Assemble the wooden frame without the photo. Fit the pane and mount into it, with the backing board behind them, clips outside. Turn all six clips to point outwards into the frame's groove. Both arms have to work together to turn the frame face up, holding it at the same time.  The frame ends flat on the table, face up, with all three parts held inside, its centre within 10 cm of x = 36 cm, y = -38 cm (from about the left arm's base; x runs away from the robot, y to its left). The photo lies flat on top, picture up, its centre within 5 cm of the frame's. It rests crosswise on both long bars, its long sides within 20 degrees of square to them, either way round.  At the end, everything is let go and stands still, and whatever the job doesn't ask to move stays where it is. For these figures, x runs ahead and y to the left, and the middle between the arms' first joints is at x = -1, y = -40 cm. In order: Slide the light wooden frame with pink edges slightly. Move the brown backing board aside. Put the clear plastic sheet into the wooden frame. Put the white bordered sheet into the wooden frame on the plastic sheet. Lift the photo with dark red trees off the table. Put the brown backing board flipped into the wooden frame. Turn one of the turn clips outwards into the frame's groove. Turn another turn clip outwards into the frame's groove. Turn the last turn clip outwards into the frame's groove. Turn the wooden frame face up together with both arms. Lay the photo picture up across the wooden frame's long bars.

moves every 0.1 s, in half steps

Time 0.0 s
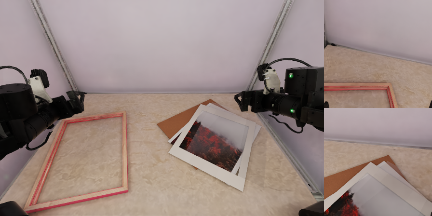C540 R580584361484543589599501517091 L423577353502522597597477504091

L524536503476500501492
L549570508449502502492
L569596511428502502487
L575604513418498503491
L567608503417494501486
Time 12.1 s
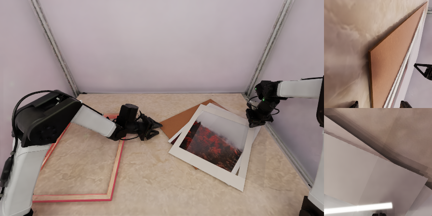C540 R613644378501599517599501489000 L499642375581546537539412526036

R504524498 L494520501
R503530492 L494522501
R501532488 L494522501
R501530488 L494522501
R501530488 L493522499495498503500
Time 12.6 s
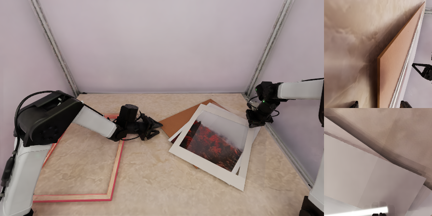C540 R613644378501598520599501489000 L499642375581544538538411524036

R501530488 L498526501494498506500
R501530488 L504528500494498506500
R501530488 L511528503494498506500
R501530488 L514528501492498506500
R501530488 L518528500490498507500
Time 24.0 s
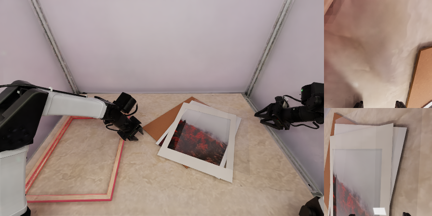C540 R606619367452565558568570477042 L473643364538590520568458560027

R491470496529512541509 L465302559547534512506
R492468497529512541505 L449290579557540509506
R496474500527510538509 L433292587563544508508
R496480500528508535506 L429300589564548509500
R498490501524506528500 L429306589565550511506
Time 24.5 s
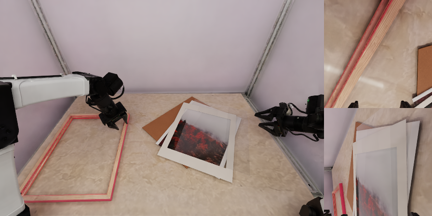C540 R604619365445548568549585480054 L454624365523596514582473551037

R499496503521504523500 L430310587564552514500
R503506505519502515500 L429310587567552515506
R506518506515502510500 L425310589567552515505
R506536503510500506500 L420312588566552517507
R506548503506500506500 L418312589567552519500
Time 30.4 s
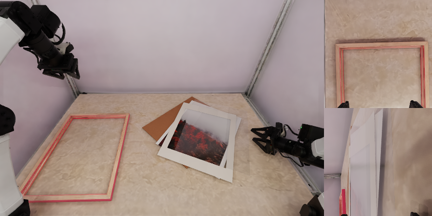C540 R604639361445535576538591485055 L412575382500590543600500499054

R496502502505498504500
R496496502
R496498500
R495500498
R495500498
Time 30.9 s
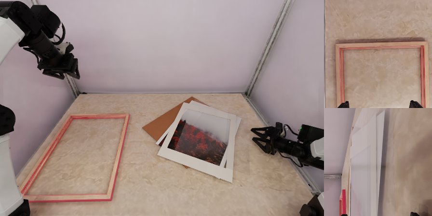C540 R604639361445534577537592486055 L412575382500590543600500499054

R496502497
hold
hold
hold
hold
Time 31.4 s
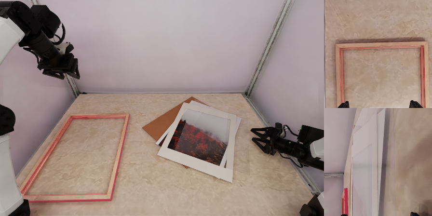C540 R604639361444532576536592487055 L412575382500590543600500499054

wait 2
R498508501
R498518501
R489516506
R482510509
R476508510
R471508513
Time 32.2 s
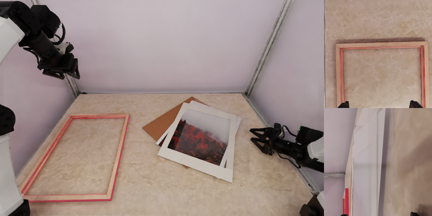C540 R603639362443531576535593489054 L412575382500590543600500499054

R468508512
R471508513495504498500
R473508514496506497500
R474508516496506497500
R482508514498506496500
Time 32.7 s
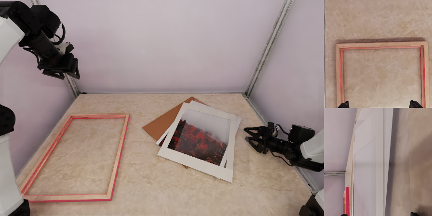C540 R597640364442531576535593488054 L412575382500590543600500499054

R492508511496506497500
R501502506498506501489
R502496504499504503489
R502488504500502504481
R502482504503502505488
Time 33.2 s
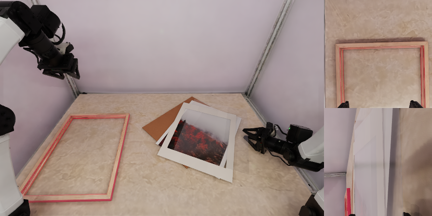C540 R596640364443531576533594486037 L412575382500590543600500499054

R504476503506500506480
R506470503506500508488
R508466503509500509481
R506462503509500509488
R505466504510500506483
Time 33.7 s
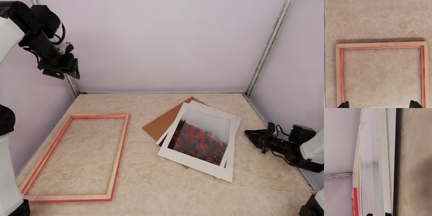C540 R597637363441527576527595487006 L412575382500590543600500499054

R503472505508500503491
R503476505509500500500
R503482505
R503484505
R503486505
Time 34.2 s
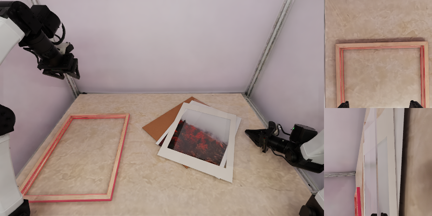C540 R597636364441525576526596489002 L412575382500590543600500499054

R502488504
R502488504
R502490504
R502490504
R501494502
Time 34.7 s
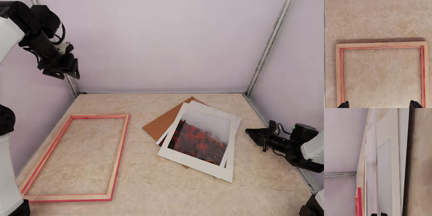C540 R597634364441524577526596490002 L412575382500590543600500499054

hold
hold
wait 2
R493462504502500504499
R485422506503500510499
R477386508506500515499
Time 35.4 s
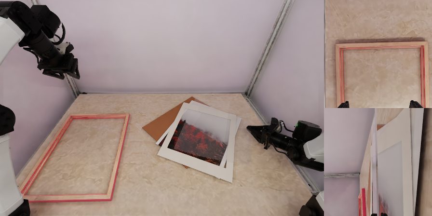C540 R597627365441520578525597494002 L412575382500590543600500499054

R468376508505500518499
R452400507498498522499
R440420507492496523499
R428442509490496519499
R421454510491496516499
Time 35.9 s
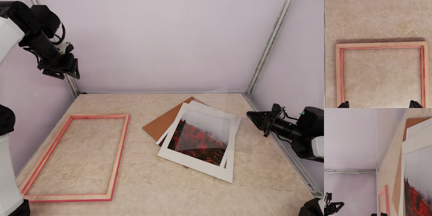C540 R587607364437511577517599500002 L412575382500590543600500499054

R434466512493498513499
R433480510494500510499
R429488511495500507499
R419488509498500505499
R437490509
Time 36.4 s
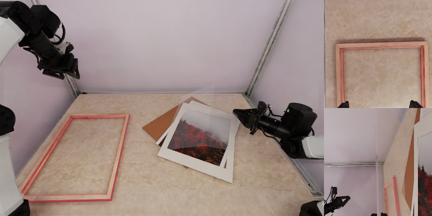C540 R571604363432511573513599497002 L412575382500590543600500499054

R438490508501500502499
R436490507502502504499
R420488506504500503499
R429488506
R430488510504500503499
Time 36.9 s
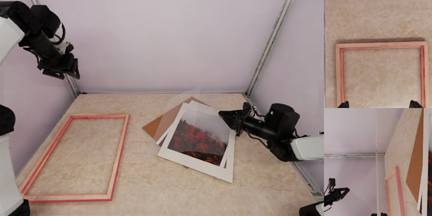C540 R557604360429511569512599497002 L412575382500590543600500499054

R431488514505502504499
R416488517505502504499
R426488514506500503499
R427486516506500503499
R425484517506502503499
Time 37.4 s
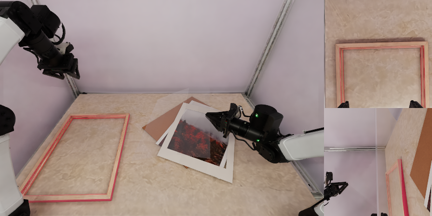C540 R543604359427511567513599498002 L412575382500590543600500499054

R412484517507502505499
R423486513505500504499
R422488512505500504499
R423484513506500506499
R411486515506500506499
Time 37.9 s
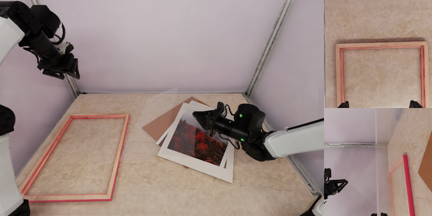C540 R529604359425510565512599499002 L412575382500590543600500499054

R421490510505500504499
R420490506505498504499
R418486507506500506499
R406488511506500506499
R421492510
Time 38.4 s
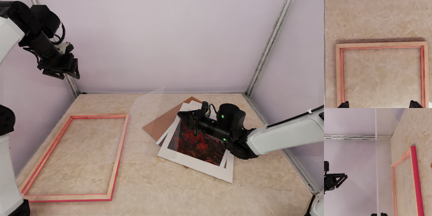C540 R514603358422508562512599501002 L412575382500590543600500499054

R416494504503498505499
R416492504503498505499
R404492507503498505499
R421498505
R416504499498498501499
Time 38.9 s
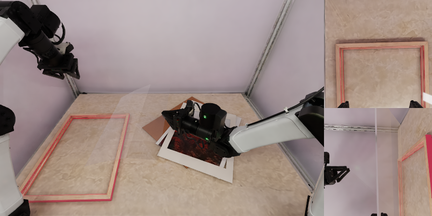C540 R499601357419505559509600504002 L412575382500590543600500499054

R414508500498498501499
R401506500498496501499
R420512502
R417514496497496499499
R411514495
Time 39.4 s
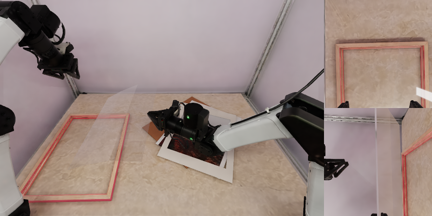C540 R485600356417504556508600505002 L412575382500590543600500499054

R399510497500496500499
R417512496
R415516493497496499499
R413516494497496499499
R398512495498494501499
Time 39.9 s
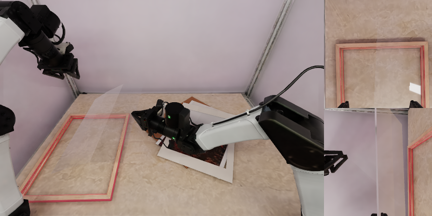C540 R469599355415502553507600506002 L412575382500590543600500499054

R418516496
R417522489
R421522487498496496499
R420518490
R435522492
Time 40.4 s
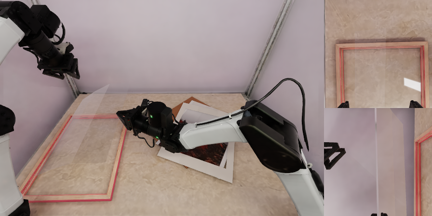C540 R456599354413502550506600507002 L412575382500590543600500499054

R445528490498498496499
R451528492
R455526492
R459526490
R466522491
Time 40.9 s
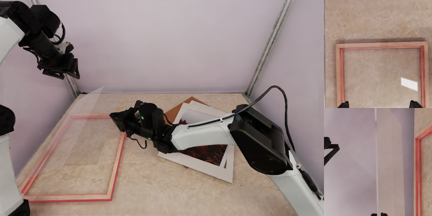C540 R450601354413503549507600506002 L412575382500590543600500499054

R468522490
R469522492
R469524492
R467526488
R471526488
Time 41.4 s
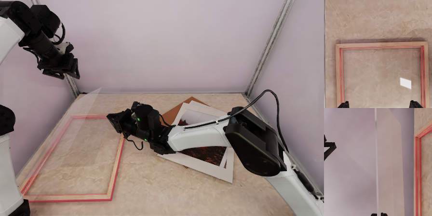C540 R447602353413503549507600506002 L412575382500590543600500499054

R477522490
R482518491
R484514495
R484512495
R486512494
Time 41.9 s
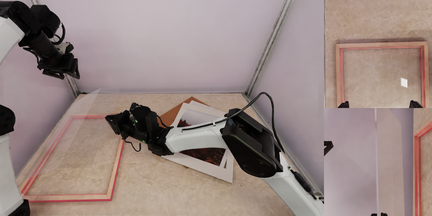C540 R445603353413503549507600506002 L412575382500590543600500499054

R490512494
R495504496
hold
R502492504
R502494504
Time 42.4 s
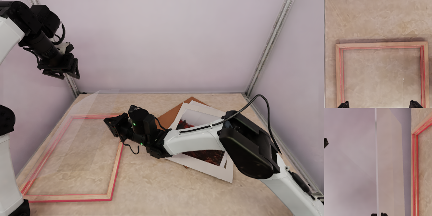C540 R444605352413504549508600506002 L412575382500590543600500499054

R501494502
R500496500
R500496500
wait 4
R497504495503498501499
R495510491
R494516489506496499499
R493522488506494499499
R496536488506494499499
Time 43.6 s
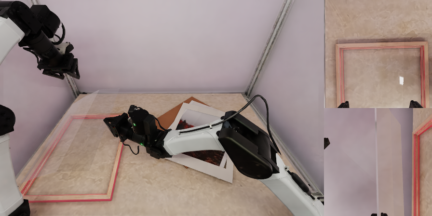C540 R444605352413503549507600507002 L412575382500590543600500499054

R499546489505496497499
R502552490504496498499
R505560488
R507564487
R510568488502496495499
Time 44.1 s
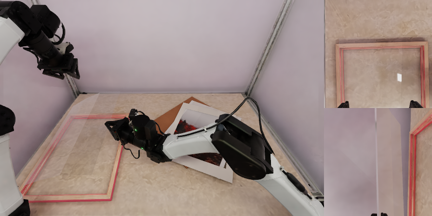C540 R444611351413501549506599508002 L412575382500590543600500499054

R506556486502496495499
R504542482503496496499
R503528480503494496499
R503524476501494497499
R502526474501494497499
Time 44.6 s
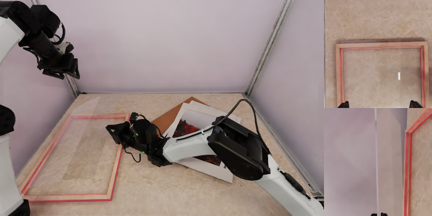C540 R444614350412501548506599508002 L412575382500590543600500499054

R502524474500494496499
R502520474501494497499
R503518476501494497499
R503516480
R503512485
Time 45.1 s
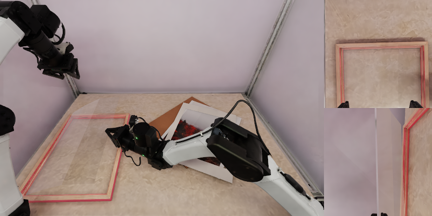C540 R444616348412502547507599508002 L412574382500590543600500499054

R504514491499496498499
R504516495496496497499
R505520497494496497499
R504524498489496497499
R504526498487496498499
R502530499486496496499
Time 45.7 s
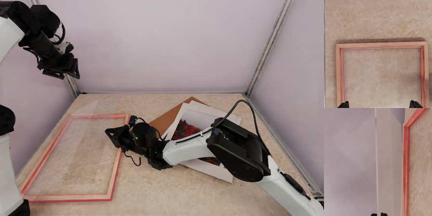C540 R444616347411502546506600506002 L412574382500590543600500499054

R501532502486496496499
R502534504486496494499
R512552505490498489499
R518566504493500486499
R524578503496502484499
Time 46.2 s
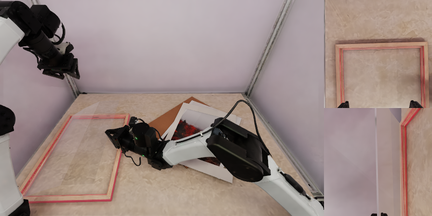C540 R444618347411504546507600503002 L412574382500590543600500499054

R524576503496502484499
R523580506498500483499
R519570506499500485499
R519564506499500485499
R519562506499500485499
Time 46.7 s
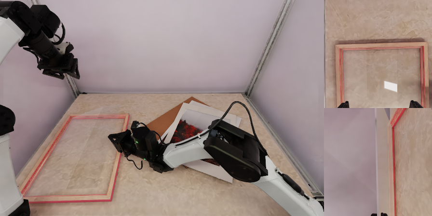C540 R445624347412509547511599502002 L412574382500590543600500499054

R519560506499500485499
R519562506499500485499
R519566506498500483499
R519568506500500482499
R519562506498500483499
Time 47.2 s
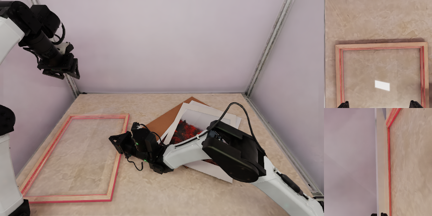C540 R445627347412511547513599502002 L412574382500590543600500499054

R519558506499500485499
R519552506497500486499
R519550506498500488499
R519550506498500488499
R519550506498500488499
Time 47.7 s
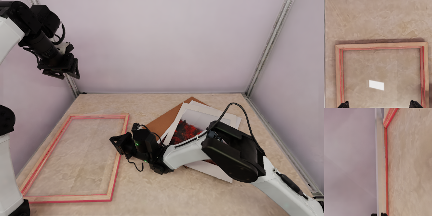C540 R446629347413512547515599502002 L412574382500590543600500499054

R517544507498500488499
R512530505498500492499
R505512504
hold
R499496498
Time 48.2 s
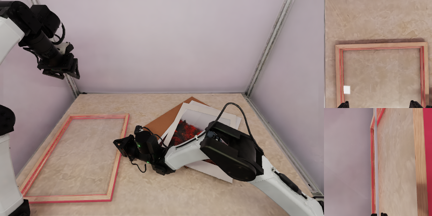C540 R448635348413517547520598501002 L412574382500590543600500499054

R499496498
R499496498
R499496498
R499496498
R499496498
R499496498
R499496498
R499496498
R492496497
R486496499
R480496497
R473492496
R475490495
R481492494
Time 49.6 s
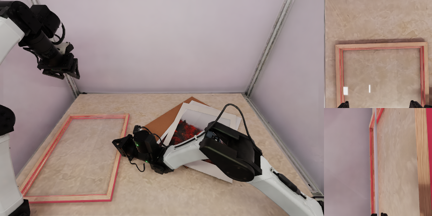C540 R447635348413518547521598501002 L412574382500590543600500499054

R485494497501500488514
R481494499502500474507
R478494498503500462510
R480488497504500457500
R484484495503502453510
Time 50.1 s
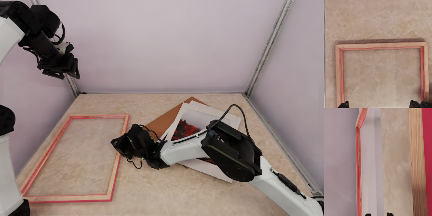C540 R445638349417532546537593501013 L412574382500590543600500499054

R486482491503502451507
R486478491502502449511
R490482489504502448507
R508492489503502458505
R530516489501502468500
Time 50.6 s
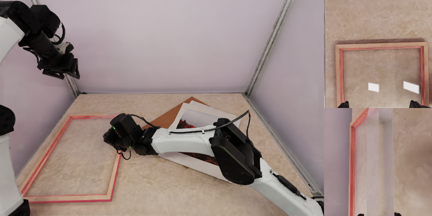C540 R442630349426548547556583503025 L412574382500590543600500499054

R548538488498502474500
R549520490498502483500
R544464493
R545426499
R560416502
